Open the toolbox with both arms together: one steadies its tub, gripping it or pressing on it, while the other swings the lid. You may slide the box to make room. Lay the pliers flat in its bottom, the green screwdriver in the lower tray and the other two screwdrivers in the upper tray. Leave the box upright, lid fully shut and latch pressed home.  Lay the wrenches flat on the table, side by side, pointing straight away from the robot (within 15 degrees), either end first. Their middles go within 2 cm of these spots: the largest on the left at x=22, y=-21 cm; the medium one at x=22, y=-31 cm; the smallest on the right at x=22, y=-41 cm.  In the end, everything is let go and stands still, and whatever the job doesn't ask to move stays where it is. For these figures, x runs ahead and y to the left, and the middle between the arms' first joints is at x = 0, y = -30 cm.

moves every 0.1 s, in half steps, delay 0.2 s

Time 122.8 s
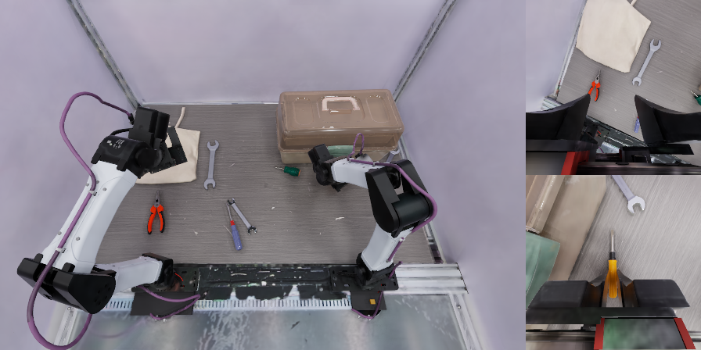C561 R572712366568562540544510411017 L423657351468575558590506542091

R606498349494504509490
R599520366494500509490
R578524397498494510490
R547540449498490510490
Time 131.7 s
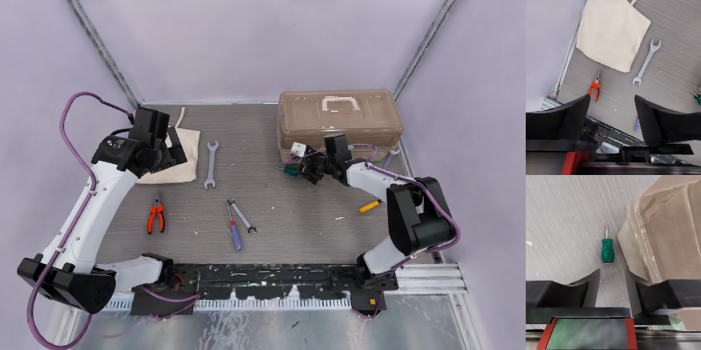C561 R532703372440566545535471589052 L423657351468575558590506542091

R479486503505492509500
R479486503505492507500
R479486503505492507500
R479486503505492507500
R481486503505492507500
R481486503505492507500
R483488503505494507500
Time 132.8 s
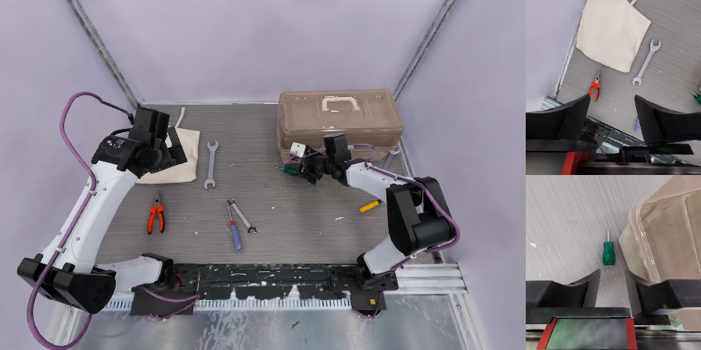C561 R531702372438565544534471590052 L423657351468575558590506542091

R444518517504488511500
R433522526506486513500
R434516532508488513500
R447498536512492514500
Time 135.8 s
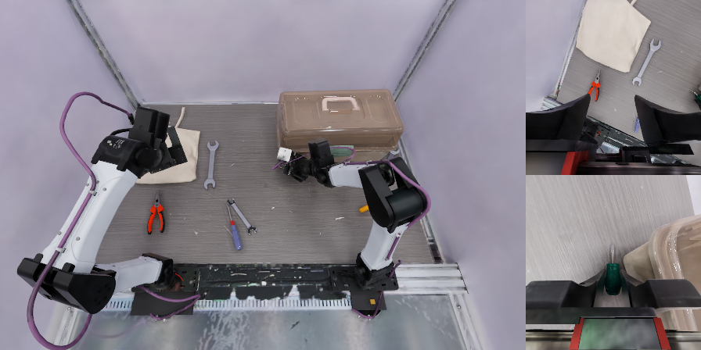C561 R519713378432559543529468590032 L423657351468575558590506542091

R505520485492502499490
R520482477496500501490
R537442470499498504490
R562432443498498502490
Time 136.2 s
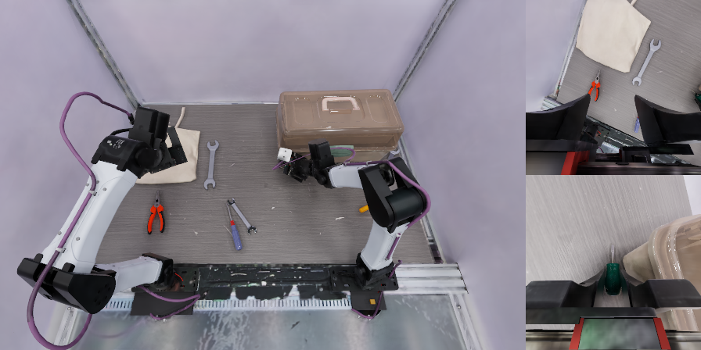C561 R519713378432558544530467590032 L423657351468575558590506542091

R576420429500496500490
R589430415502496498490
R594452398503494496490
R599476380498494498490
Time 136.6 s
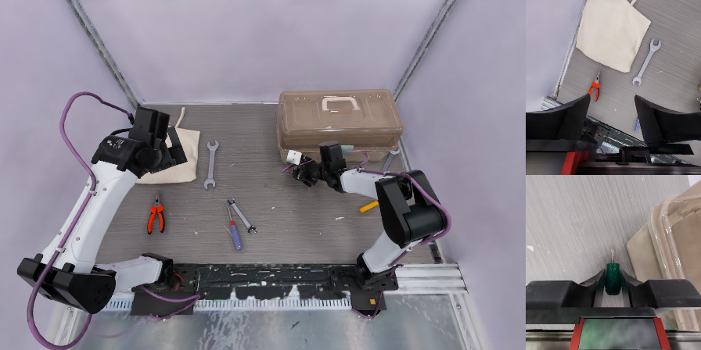C561 R528707369434561544531470590032 L423657351468575558590506542091

R600486374498494500490
R593486379499494504490
R586484384503492507490
R559494402503490509490
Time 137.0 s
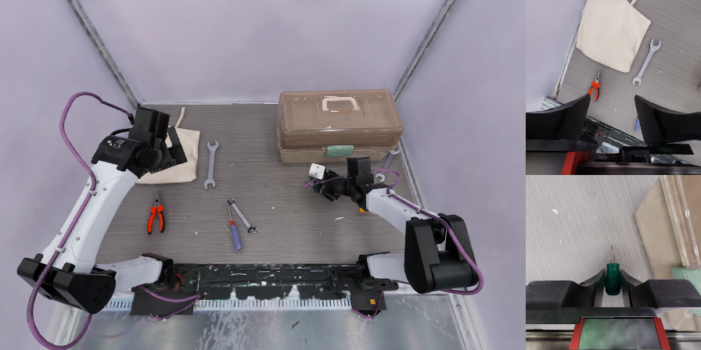C561 R546704353437563545534470589032 L423657351468575558590506542091

R534506418503488509490
R498524449501484508490
R477532478499486506490
R474522500503488505490
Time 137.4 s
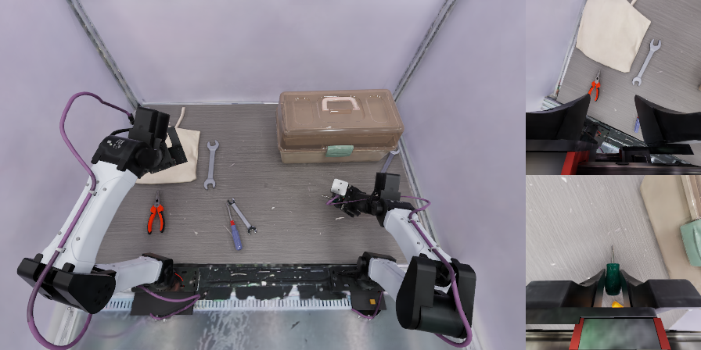C561 R559706340439563547537470588032 L423657351468575558590506542091

R477510517508492503490
R484500524512496502490
R488500524512498502490
R490504523510500502490
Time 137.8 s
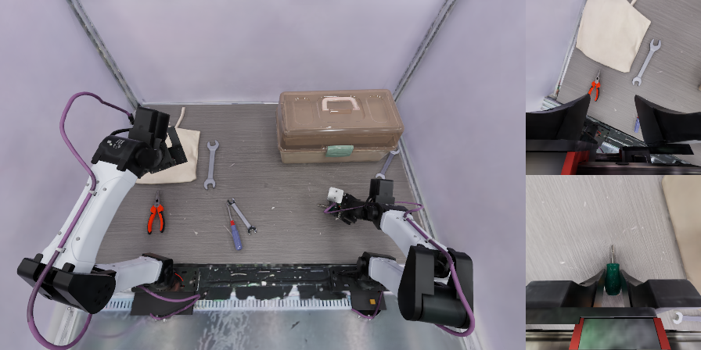C561 R556712337436565541533475591032 L423657351468575558590506542091

R491506521508500501490
R494506513
R497506506
R500506498
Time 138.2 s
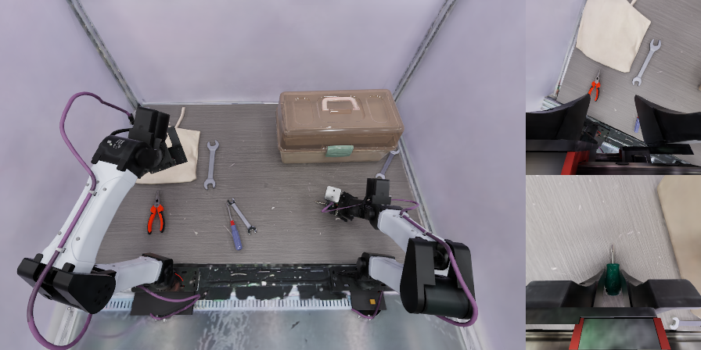C561 R554713340435562544532471590032 L423657351468575558590506542091

R499506494
R499506492
R500506490
R500506490
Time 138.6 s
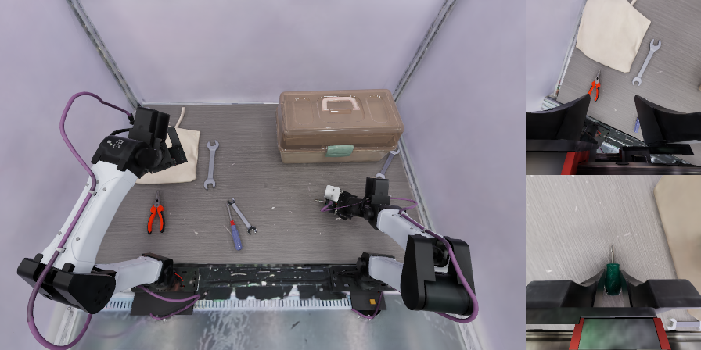C561 R554713341435561545532469589032 L423657351468575558590506542091

R500506490
R500506490
R500506490
R500506490
R500506490496500499518
R500506490496500499518
R500506490496500499517
R499510484492500501500
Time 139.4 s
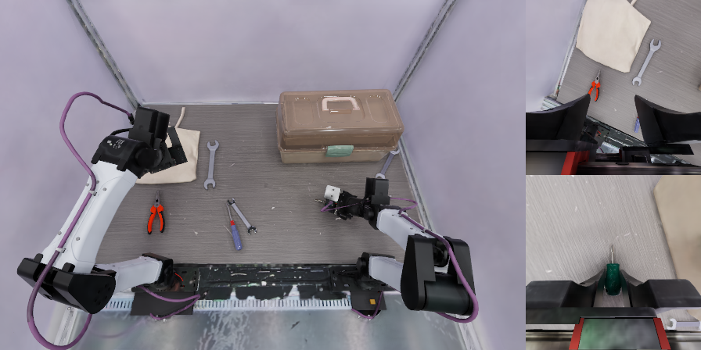C561 R554712342435561546532468589039 L423657351468575558590506542091

R499510484492500501500
R499510484492500501500
R499510484492500501500
R510486473492500501500
R524460465492500501500
R535428471490506498500
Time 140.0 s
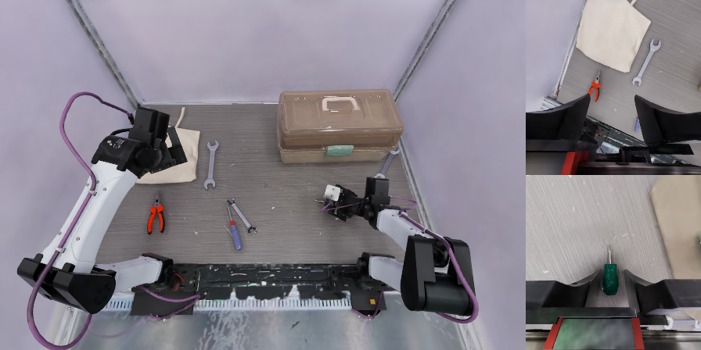C561 R554712342435561546532467589048 L423657351468575558590506542091

R540398492494510497500
R527386533497522495500
R519394556493536491500
R515408571491552492500
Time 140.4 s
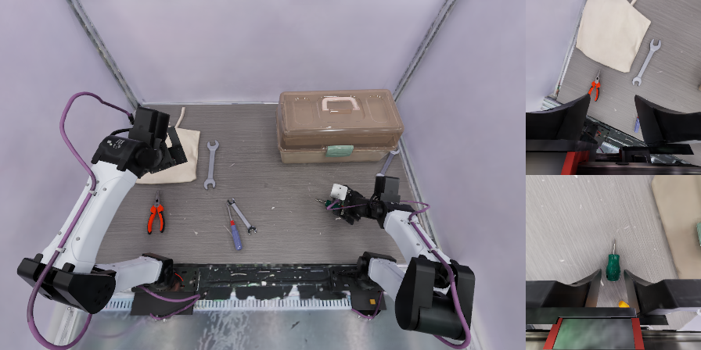C561 R559705338439565545536473589048 L423657351468575558590506542091

R514410585495566495500
R522406599502578502500
R527400610511586506500
R527388620524588514500
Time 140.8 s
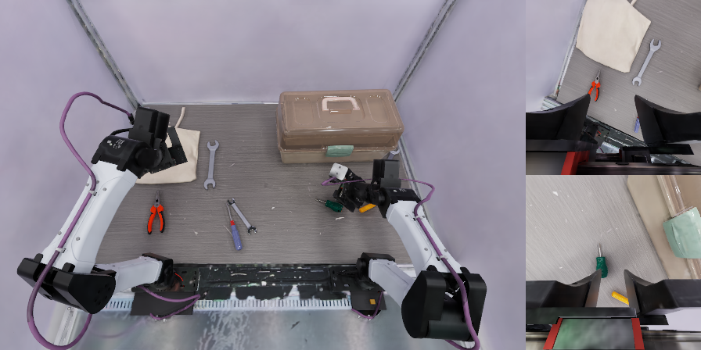C561 R559695344451572550552478582048 L423657351468575558590506542091

R526380628533590522500
R523372629542590531460
R521368631548588538460
R518364627554582543464
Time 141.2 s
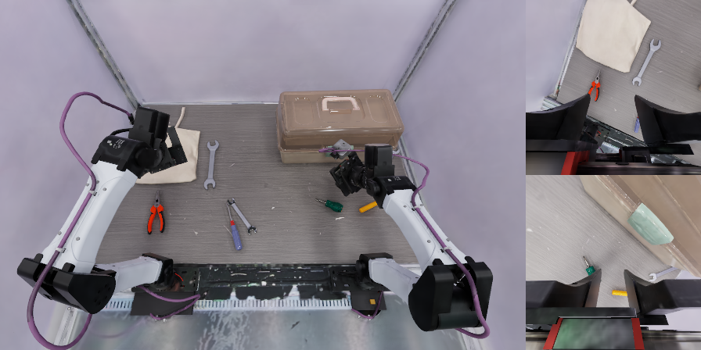C561 R562687355472572564580480557042 L423657351468575558590506542091

R516362622559576546492
R515370608558562542500
R511376595555550537500
R508390574546534526500
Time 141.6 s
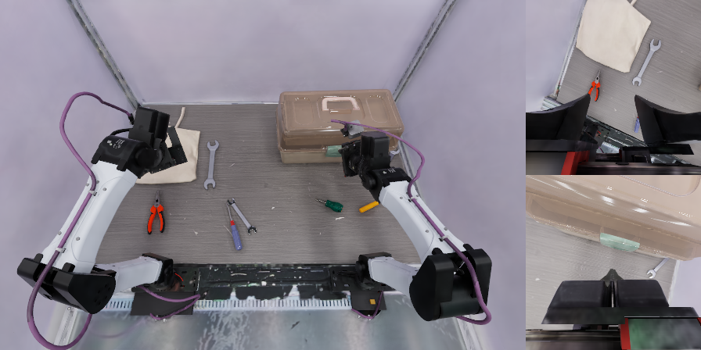C561 R564680367489561579597489521000 L423657351468575558590506542091

R504398559540520517500
R502408549535512510500
R501414543533506507500
R499416540532504505500
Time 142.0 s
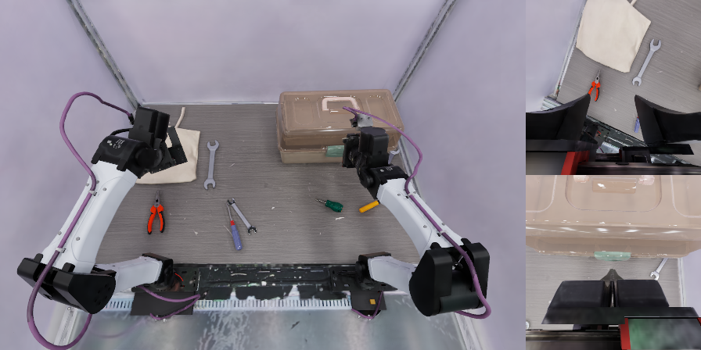C561 R565676372497553585600498505000 L423657351468575558590506542091

R500418538530504505500
R500420538530504503500
R500420536528502503500
R500420536528502503500
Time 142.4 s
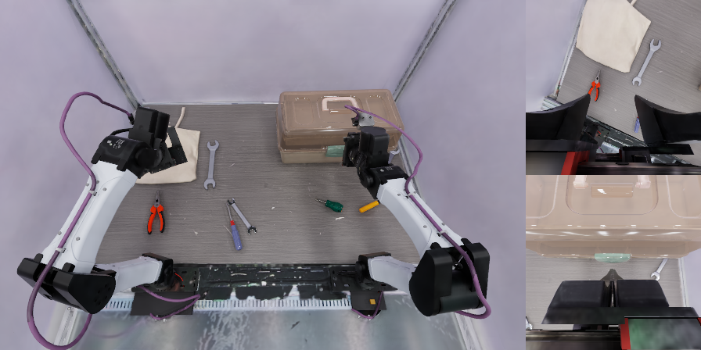C561 R565675373498552585600499503000 L423657351468575558590506542091

R500420536528502503500
R500420536528502503500
R500422536528502503500
R500420536528502503500
R500422536528502503500
R500420536528502503500
R500422536528502503500
R500422536528502503500
R500422536528502503500
R500420536528502503500
R500422536528502501500
R500428535526502502500
R501440529522502502500
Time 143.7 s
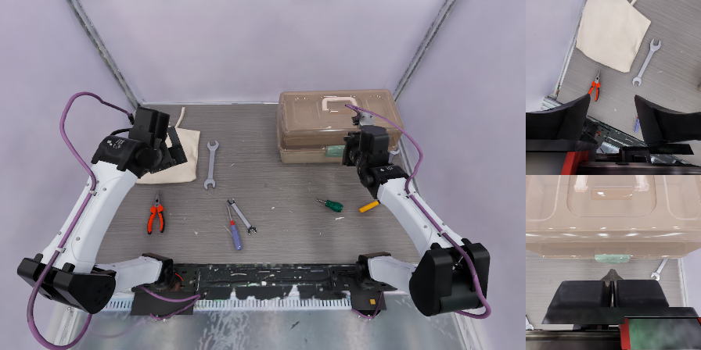C561 R565673374498551586600500503000 L423657351468575558590506542091

R502444527522502502500
R500444526522500502500
R502444527522502502500
R502446525520502501500
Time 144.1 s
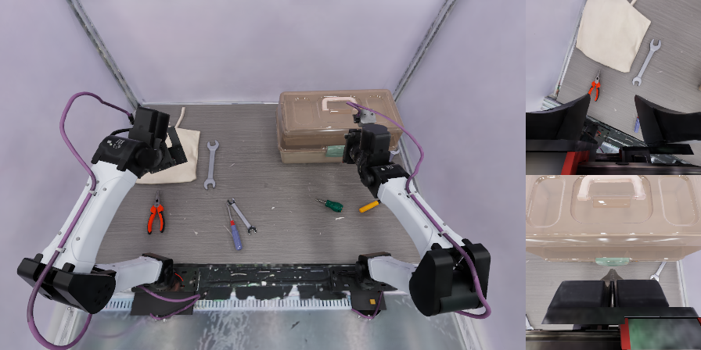C561 R565672375498549587600500502000 L423657351468575558590506542091

R502448525520502501500
R500448522520500501500
R499454542520500501500
R500462561520500501500
R500480565518500501500
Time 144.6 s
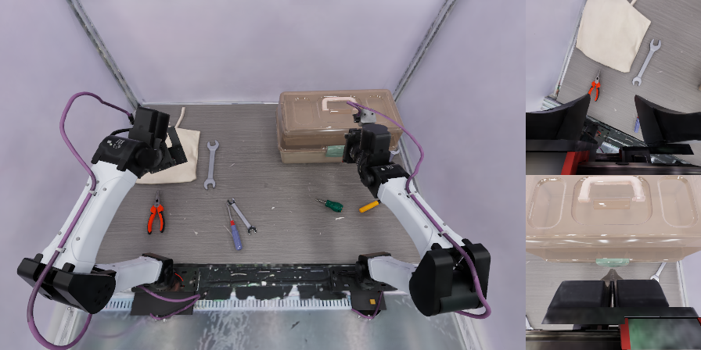C561 R565672375498548588600500502000 L423657351468575558590506542091

R500492559520498501500
R499494544522498502500
R500498535524498502500
R502512523520498501500
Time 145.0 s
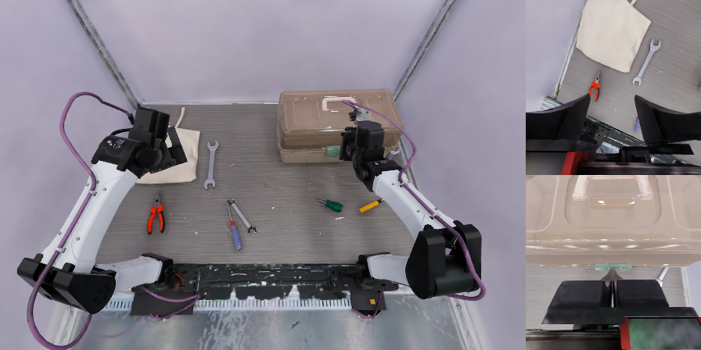C561 R564676380498549587600500502000 L423657351468575558590506542091

R503516519516498501500
R503512521516498501500
R504526515512498500500
R503538505506498499500
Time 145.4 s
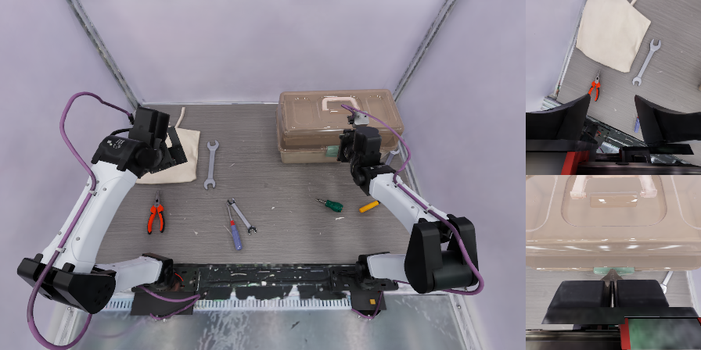C561 R563679382497544590600501503000 L423657351468575558590506542091

R505548495
R505554481
R507562469490498496500
R507562457487498496500
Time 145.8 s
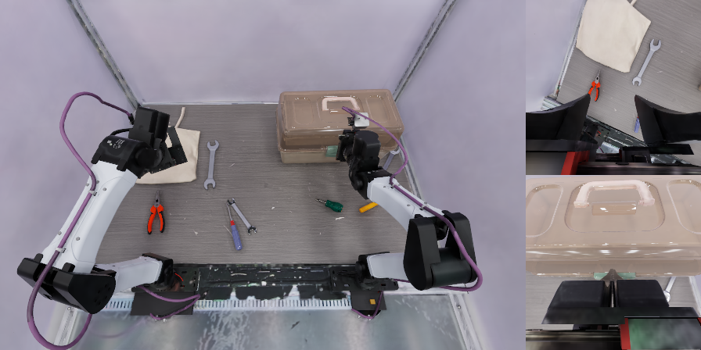C561 R563679384497536593600502503000 L423657351468575558590506542091

R507564444483498495500
R508568437479498494500
R511572433477500494500
R511578435475500494500
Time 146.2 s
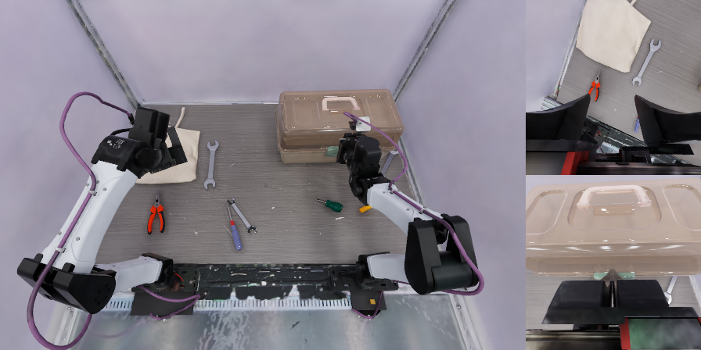C561 R563679382496530595600502503000 L423657351468575558590506542091

R510582437475500494500
R509588443475500494500
R509594447475500494500
R508598461475502494500
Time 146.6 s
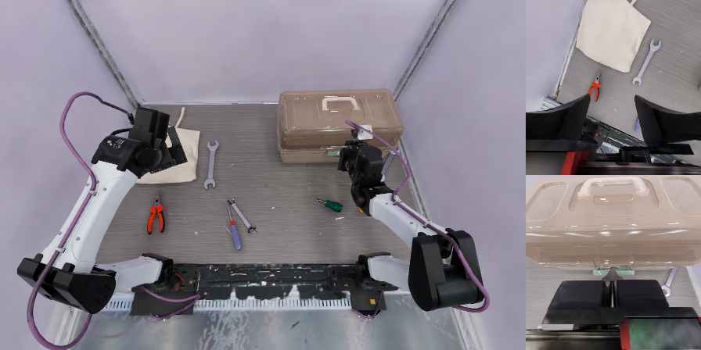C561 R564680376496530595600502503000 L423657351468575558590506542091

R507606469475502494500
R506600473473502494500
R508592473473500494500
R510572453471500493500
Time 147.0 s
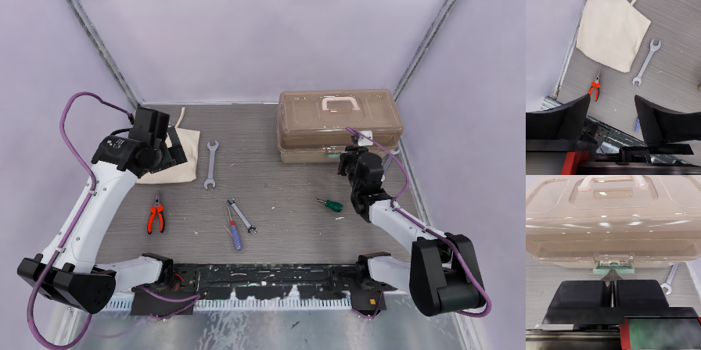C561 R564682375496527596600503503000 L423657351468575558590506542091

R508542437475500494500
R507476446488500496500
R504418464
R504396490
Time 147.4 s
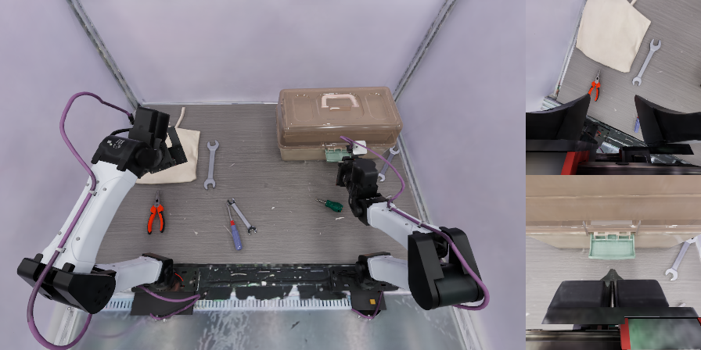C561 R565694368497543590600500503000 L423657351468575558590506542091

R502384512
R502392523
R503410519
R505446509
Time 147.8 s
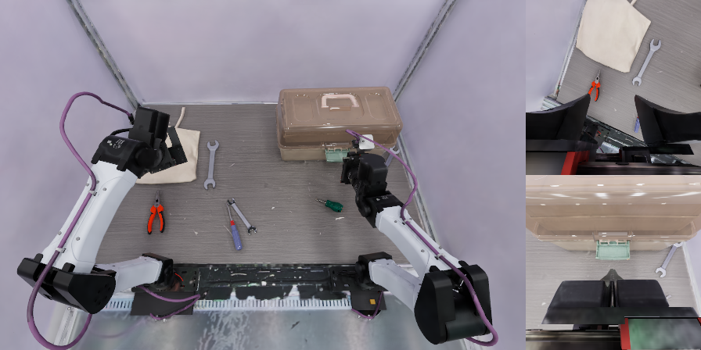C561 R565681366497541591600500503000 L423657351468575558590506542091

R504470503
R505476505
R505472507506502501500
R504466511510502502500
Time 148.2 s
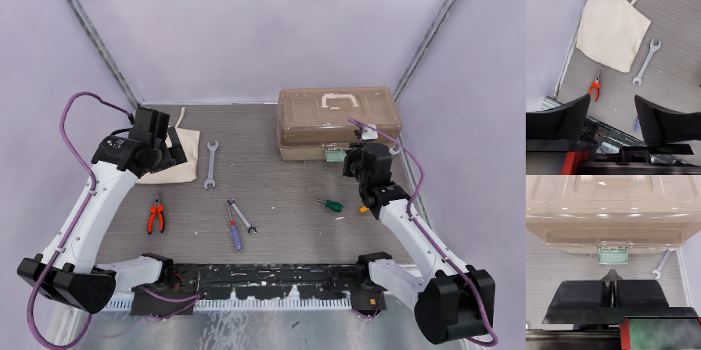C561 R564675366497544590600500503000 L423657351468575558590506542091

R502464512510502502500
R504462515512502500500
R504460515512502500500
R503460517512500500500
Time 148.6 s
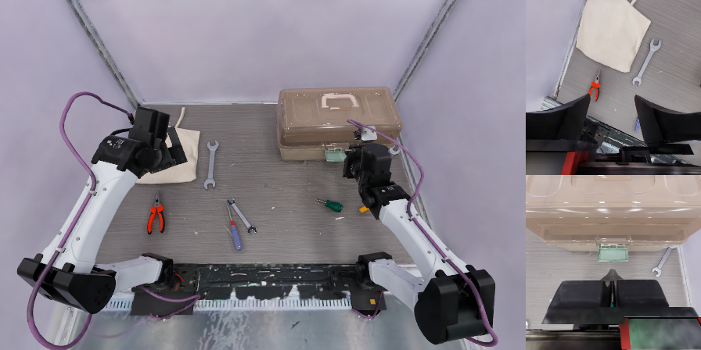C561 R565677365497546589600500503000 L423657351468575558590506542091

R503460517514500500500
R503460517514500500500
R501458516514500500500
R501460516514500500500
R501460516514500500500
R503460517514502500500
R503460517514502500500
R503460517514500500500
R503458517514500500500
R503460517514500500500
R501460516514500500500
R501460516514500500500
R501460516514500500500
R503460517514502500500
R503458517514502500500
R501460516514502500500
R509440532510500500540
R515422545508498499540
R522384564506498499540
R527368569504496499522
R531376584499494496518
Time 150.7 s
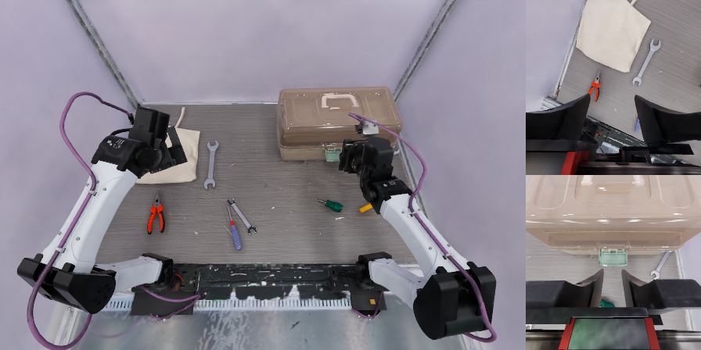C561 R565671369497544590600500503040 L423657351468575558590506542091

R533394595491492494510
R538444614479490494500
R542482624468488495500
R541510622466488496500
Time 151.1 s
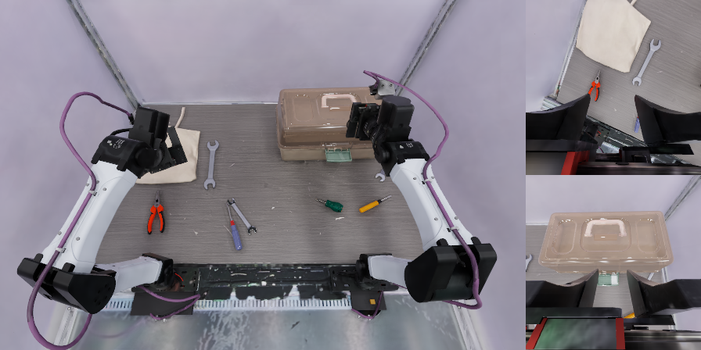C561 R570650385498543590600500502059 L423657351468575558590506542091

R538520614466486498500
R527522583474488500500
R521520560482488499500
R512524538492490499500
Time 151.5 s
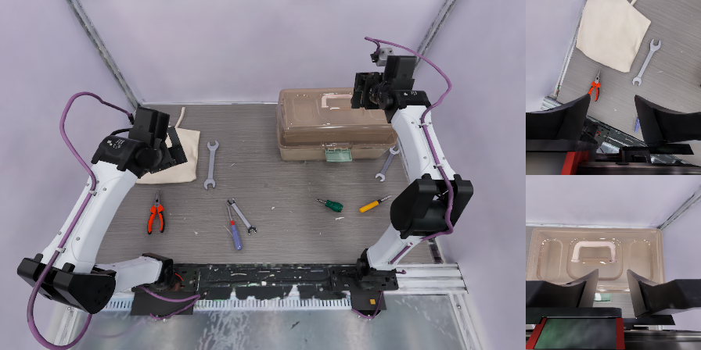C561 R577651408496556583600500504060 L423657351468575558590506542091

R508522538500492498500
R507540532500494500500
R505554531500496500500
R506546527
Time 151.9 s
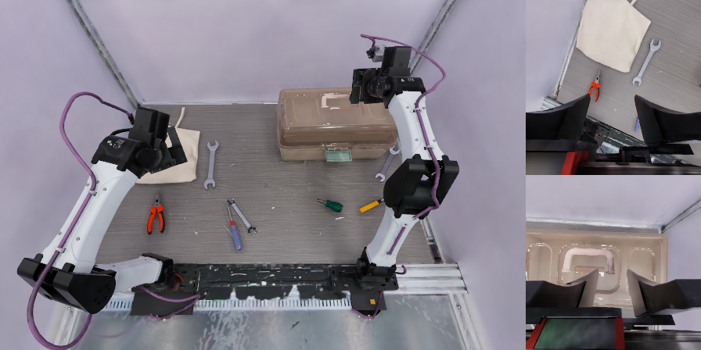C561 R578657415494563578600500507060 L423657351468575558590506542091

R507538521506496499500
R506524515511496498500
R505520507510496500500
R504520499
